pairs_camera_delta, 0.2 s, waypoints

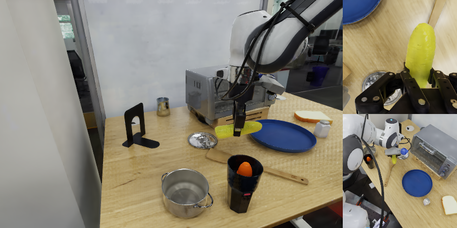R 218 55 608, 6 91 41, -25 41 -88, 33. Camera 417, -3 -91 -42

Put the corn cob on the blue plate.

position x=+29 y=-9 z=+15 rotation rx=+2.2 ry=+12.5 rz=+9.8 grip=-33
